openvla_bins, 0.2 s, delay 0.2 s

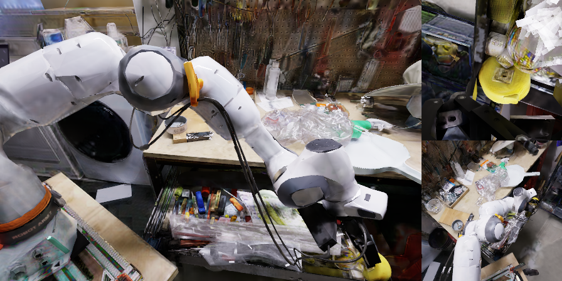R 399 299 554, 44 85 28, 3 -32 95, 87. Camera 453, -2 -80 -59

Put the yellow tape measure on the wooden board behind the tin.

128 128 128 128 128 128 255
